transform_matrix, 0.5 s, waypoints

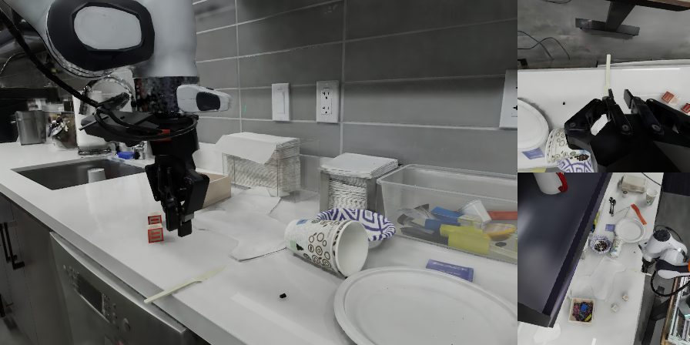R 365 -62 96, 0 2 -100, -8 100 2, 29. Camera 140 -523 288, 63 75 -22, 76 -65 -3
matrix: -0.997 -0.083 0.002 0.365 -0.083 0.996 0.022 -0.062 -0.003 0.022 -1.000 0.096; gripper: 0.029

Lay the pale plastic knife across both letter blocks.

matrix: -0.997 -0.076 -0.003 0.357 -0.076 0.997 -0.005 -0.076 0.003 -0.005 -1.000 0.049; gripper: 0.030
